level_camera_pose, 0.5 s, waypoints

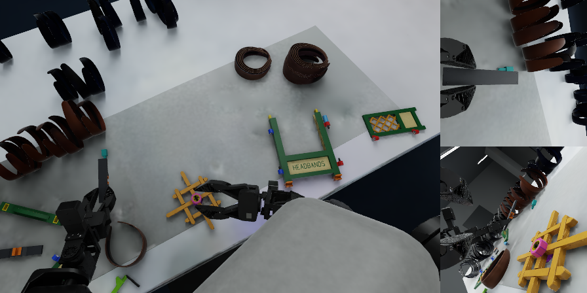R -59 718 141, -97 21 12, 1 56 -83, 44. L -358 797 181, -14 56 82, 99 5 14, 26. Camera 872, 0 93 38, 100 0 0
R485680285403521512501556417044 L411699295486556582599505514026

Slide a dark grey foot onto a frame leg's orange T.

L425692292526544586591520462000
